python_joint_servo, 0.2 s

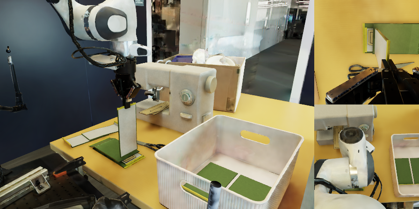R joints -27 5 37 -133 -5 137 7, 509 85 217, 0 0 -100, -10 99 0, 3. Camera 73 -566 493, 63 70 -33, 75 -66 0
arm.servo_j([-0.478, 0.094, 0.642, -2.321, -0.084, 2.397, 0.121])
arm.gripper.move(0.003)

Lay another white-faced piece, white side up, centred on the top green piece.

arm.servo_j([-0.480, 0.089, 0.644, -2.322, -0.083, 2.388, 0.122])
arm.gripper.move(0.000)
